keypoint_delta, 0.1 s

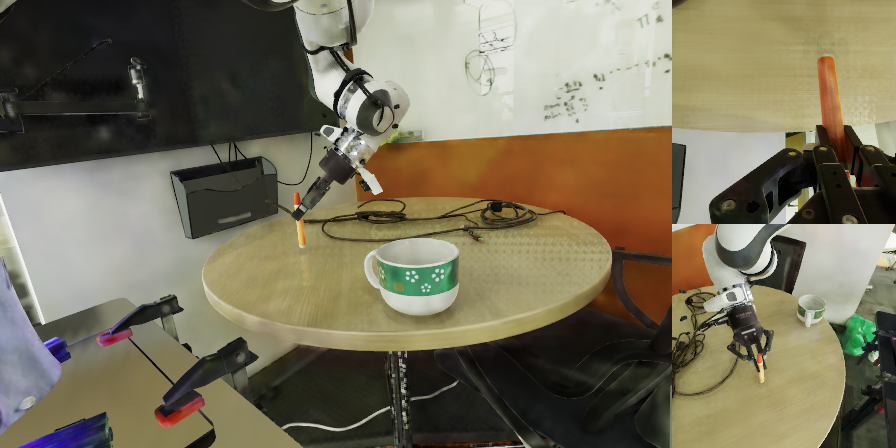R -106 182 824, -72 70 -3, 1 -3 -100, 16. Camera 275, -3 25 97, 99 11 0

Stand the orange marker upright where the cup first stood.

R503509506499499485499499516
